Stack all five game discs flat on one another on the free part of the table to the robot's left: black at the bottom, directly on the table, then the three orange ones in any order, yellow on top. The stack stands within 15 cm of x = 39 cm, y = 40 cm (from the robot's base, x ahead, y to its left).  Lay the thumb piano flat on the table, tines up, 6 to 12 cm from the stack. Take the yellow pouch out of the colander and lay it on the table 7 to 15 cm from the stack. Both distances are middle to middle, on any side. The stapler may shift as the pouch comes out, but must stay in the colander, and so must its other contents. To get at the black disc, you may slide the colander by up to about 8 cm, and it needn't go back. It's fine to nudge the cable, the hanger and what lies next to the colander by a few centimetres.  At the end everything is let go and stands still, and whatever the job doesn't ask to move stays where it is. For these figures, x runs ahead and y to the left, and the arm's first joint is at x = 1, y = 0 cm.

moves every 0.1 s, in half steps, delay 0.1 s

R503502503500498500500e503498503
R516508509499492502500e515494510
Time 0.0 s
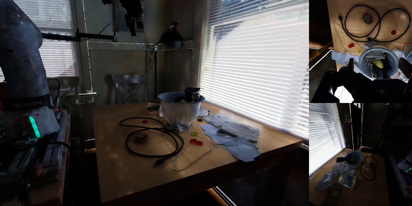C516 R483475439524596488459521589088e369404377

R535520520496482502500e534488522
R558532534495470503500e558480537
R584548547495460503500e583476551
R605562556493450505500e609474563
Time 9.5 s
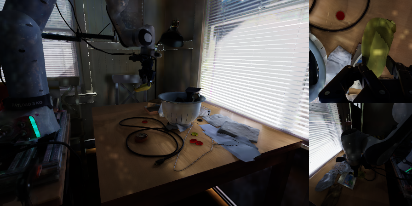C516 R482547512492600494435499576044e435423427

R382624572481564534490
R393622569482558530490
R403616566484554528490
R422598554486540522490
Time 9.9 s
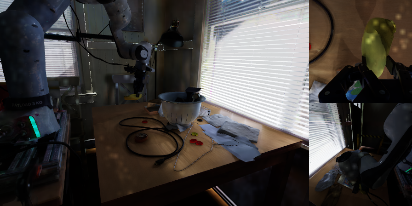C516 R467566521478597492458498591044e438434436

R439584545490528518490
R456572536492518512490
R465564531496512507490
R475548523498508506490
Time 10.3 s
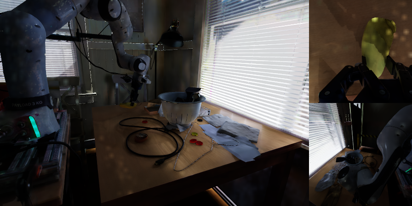C516 R459582527471595491470500595044e441447444

R481536518499506504490
R488520514
R492510509
R493498508
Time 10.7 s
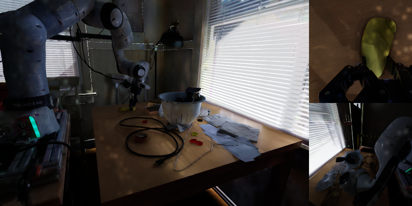C516 R457590529470595491471500596044e441454447

R492496506
R492496503
R490496502
R490496502
R490496502
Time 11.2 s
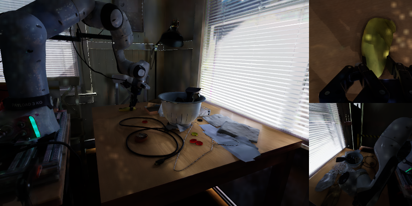C516 R457591529470595491472500596043e441454448

R490496502
R492496501
R493496499
R494496498
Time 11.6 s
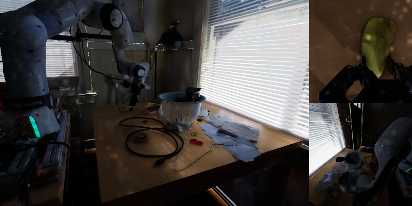C516 R456590530469595492473499596043e441454448

R495496496
R498496496
R500496494
R500496494
R500496494
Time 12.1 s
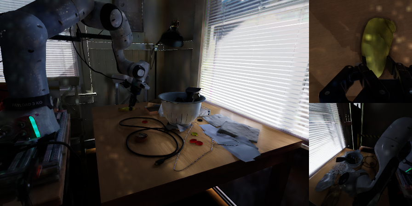C516 R456590530469595492473500596043e440454448

R501496496
R501496498
R501496498
R501496498
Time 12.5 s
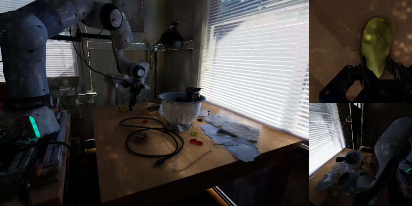C516 R455590530468594491473500596043e440454448

R503496500
R503496500
R503496500
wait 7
R498498499500498500526
R498498499500498500526
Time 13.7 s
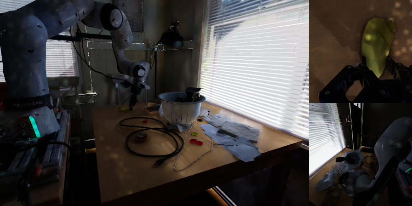C516 R456590530468594491473500596043e440454448

R498498499500498500526
R497500500500500500519
R498500499500500500509
hold
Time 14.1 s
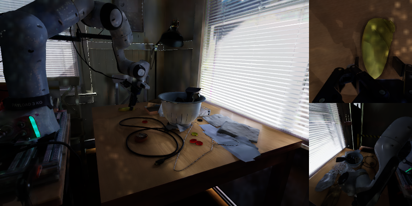C516 R456590530468594491473500596069e440454448

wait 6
R498482499
R500462497
R513426488503492497500
R527396475504486495500
R560376449510468488500
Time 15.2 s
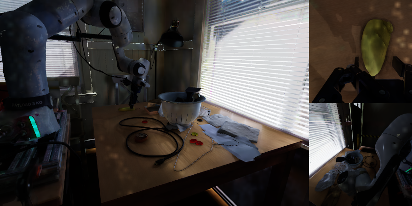C516 R457585530469595491472500596069e440450447

R588370423513452482500
R608370400516440479500
R613376391517436478500
R613380391518434476500
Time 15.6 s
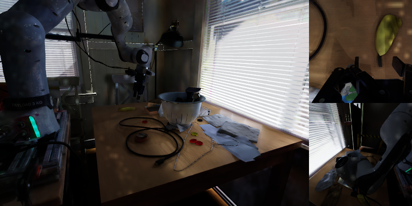C516 R473564520480598491448497586069e439435436

R612384396519434475500
R613394400521434473500
R618404401521432473500
R622434399517450480489
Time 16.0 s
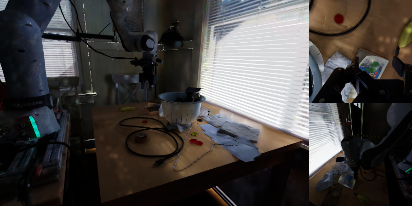C516 R492547504494600496424498565069e438422423

R626460400510470488489
R606500420507484492487
R590530443505488494500
R556544475505490494500
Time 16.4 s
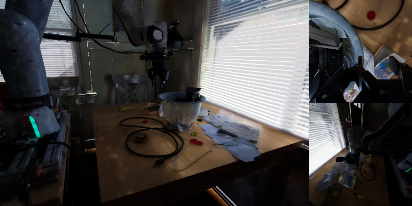C516 R507542489497600498418499558055e438418415

R535548499505492494500
R521538513505492494500
R517524517505494494500
R518514516505494494500
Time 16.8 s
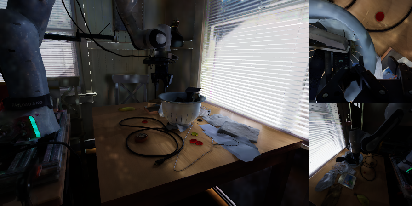C516 R511547486497600498418499557053e441419414

R518508516505494494500
R518506516504494495500
R518506516502494494500
R515508513502496494500
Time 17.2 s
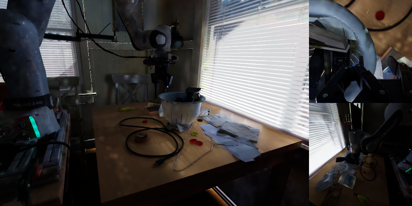C516 R511548486498600499417499556053e441420414

R512508510
R509506508
R507502504
R506498502
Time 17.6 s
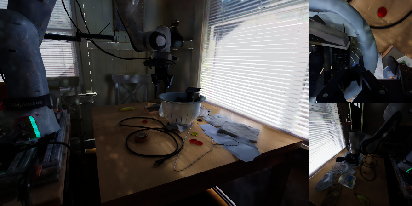C516 R512549487500600500416500555053e442420415

R504498501
hold
hold
hold
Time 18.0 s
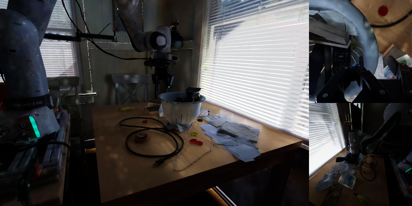C516 R513549488500600500416500555053e442421415

hold
R498512499
R498524499
R500538500
R502546501
R503544503
R502538504
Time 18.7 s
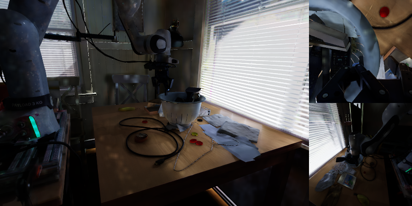C516 R512554487500600499416500554053e443422416

R503522505
R503508505
R502500504501502498460
R502496504501502498460
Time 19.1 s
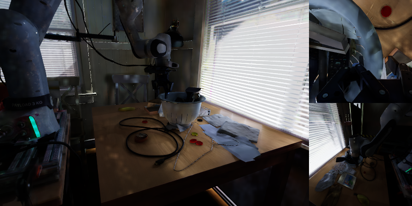C516 R513558487499600499416500554050e445424417

R502498501501502498460
R502498501501502498461
R500498500500502500470
R496500502502502501475
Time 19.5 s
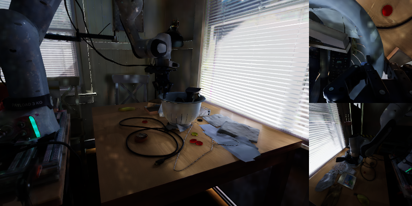C516 R513557487500600500416500554025e445424417

R496500502502502501475
R496500502502502501475
R496500502
R496500502
R496500502
R496500502
R490490505
R485482508
R470480519
R455480527
R439480537
R428482541
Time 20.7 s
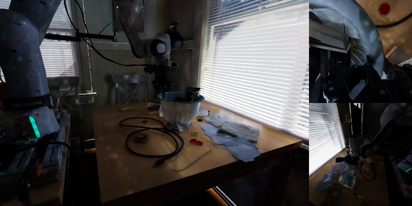C516 R512557490500600500416500555025e445424418

R425484538
R427484535
R439486524
R450488518
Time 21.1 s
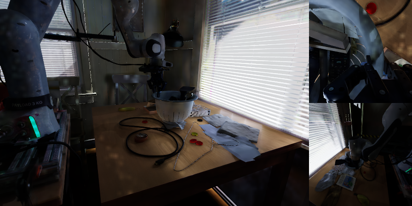C516 R504557495499600500417499555025e442424420

R465488510
R476486503
R480486501
R482486500
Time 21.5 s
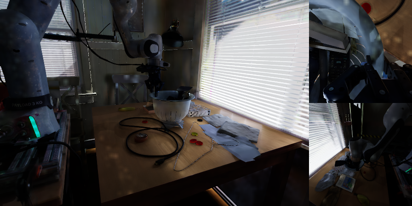C516 R501557497499600500417499555025e441423421

R482486500
R482486500
R482486500
R487488499
R493490499
R501492498
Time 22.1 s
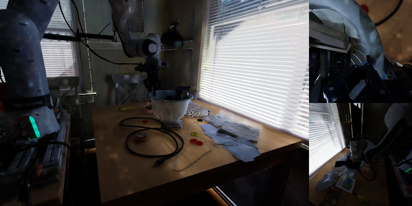C516 R498556497499600500416499554025e440422420

R504494498
R507496498
R507498498
R507498498
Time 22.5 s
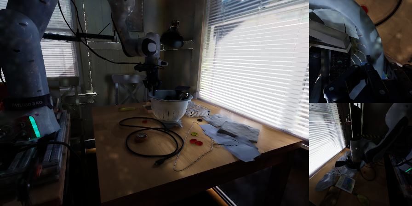C516 R498555497499600500416499554025e440421420

R506500500
R506500500
R506500500
R506500500
R506500500
R506500500
R506502500
R504502498
R503502500
R503502500
R503502500
R503502500
R503502500498500499524
R503502500498500499524
R503502500498500499524
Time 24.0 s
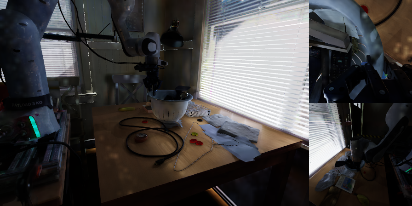C516 R498555497499600500416499554029e439421420

R501504498498500499516
R500506497497500500507
R497508495
R495508496
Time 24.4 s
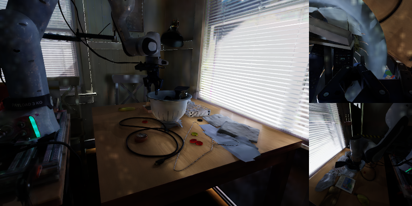C516 R499555498500600501416500554049e439421420

R495508496
R494508498
R494506498
R497506497
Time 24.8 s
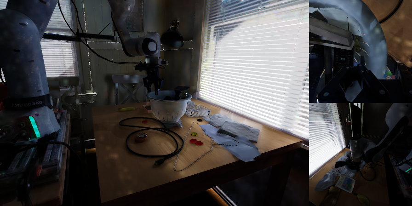C516 R499555497500600500416500554049e439421420

R498504499
R501482498
R500458500
R514420493503498500500
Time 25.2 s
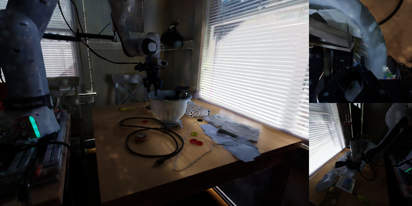C516 R498555497500600499416500554049e439421420

R526384485506496500500
R571394455517482499500
R608420427527470500500
R639458404533462499500
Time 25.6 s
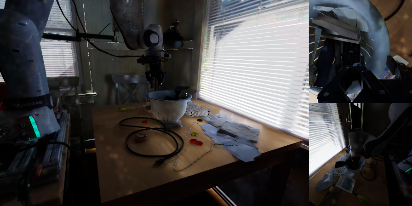C516 R505543495502600502414501552049e437418416

R654488393537458497500
R657502401539456494500
R658506415542456494500
R664506428543456493500
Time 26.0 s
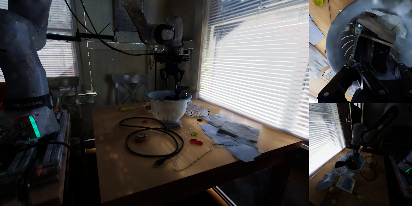C516 R531540473500599517406495532049e445419403

R673504435543456493500
R677516442546454492500
R678528448548452494500
R661568476551452494500
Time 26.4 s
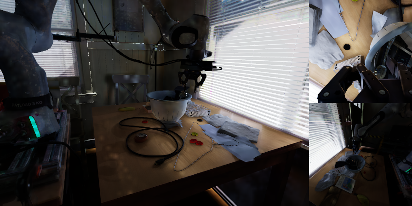C516 R551542460498595530401494514049e456427394

R646604500552452492500
R613618529549460492500
R590616546543466493500
R568580546535478493500
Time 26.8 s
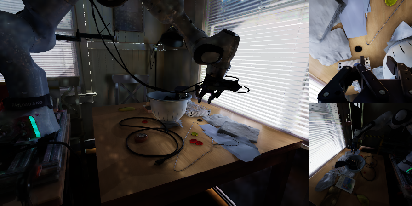C516 R567558455490589545401494490049e470449387

R558544537528484492500
R548508524521490491500
R539484516515494492500
R533474510512496492500
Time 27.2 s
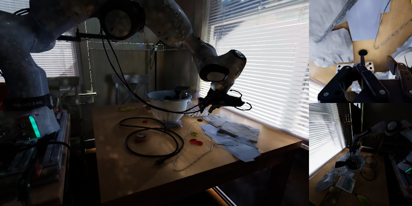C516 R571570459487584552402496482049e476466388

R526474507511498494500
R523478504511498494500
R520482504510498495500
R516486503510498495500
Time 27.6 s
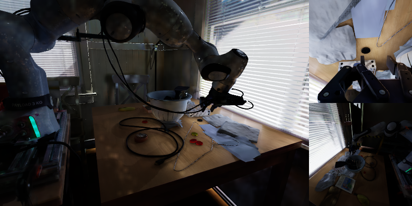C516 R573568460488584553402498482049e476467388

R510490501508500497500
R504494501506500500500
hold
hold
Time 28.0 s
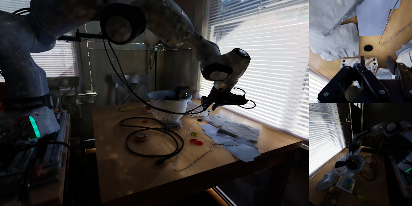C516 R575567460489582556402500481049e476468388

hold
hold
hold
hold
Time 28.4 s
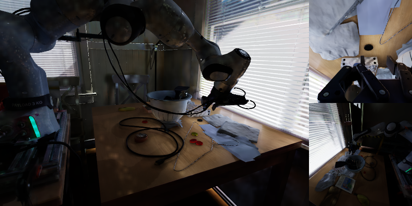C516 R575566460489582556402500481049e476469388

hold
R495514515494502500500
R492528527490506499500
R486556556479510497500
R483580578470516495500
R485592585467518492500
R486592583468516491500
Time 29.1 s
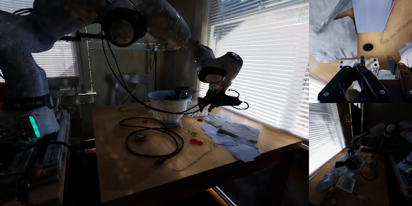C516 R572572469489585552401498483049e476470394

R496572557477512493500
R509552532484510494500
R523530504490510494500
R529518488491510492500
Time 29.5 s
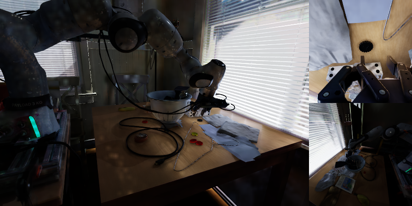C516 R567582482491589545401497486049e475475404

R527510481492508493500
R523508486492508493500
R518508489491508495500
R515508489491506495500
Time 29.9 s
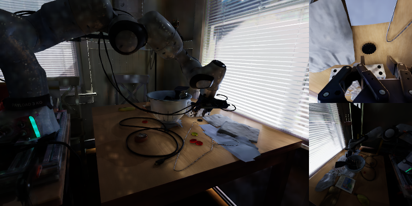C516 R569583481492589545401498487049e475476404

R512508492494506495500
R508506497495504496500
R503504500
hold
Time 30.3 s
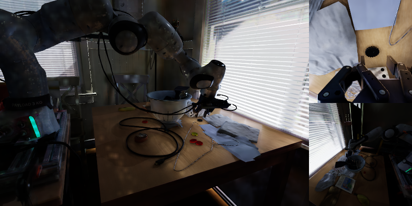C516 R570584479495590542401500490049e475477405

hold
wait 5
R499508502
R500516503
R500522506
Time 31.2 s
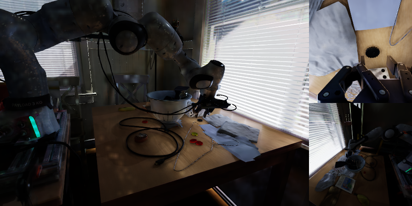C516 R570585480496591542401500490049e475477405

R503522505
R505522507
R506522508
R505520510
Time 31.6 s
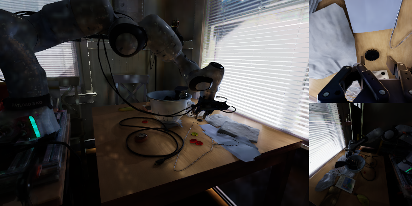C516 R570587480495591542400499490049e475479406

R505520510
R505520510
R506514508
R506510505
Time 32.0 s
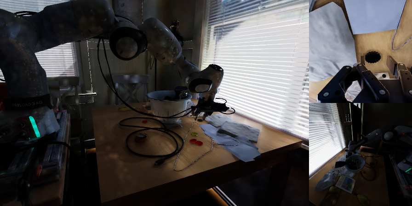C516 R570590481495591542400499490049e474481407

R505506504
R506504502
R504504501
R503504503
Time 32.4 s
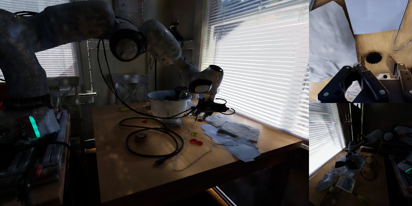C516 R570590481496591542400500490049e474482407

R502504501
R499504502
hold
hold
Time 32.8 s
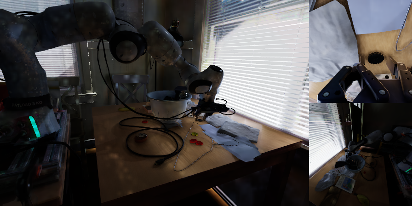C516 R571590482496591542400500490049e474484407

hold
hold
hold
hold
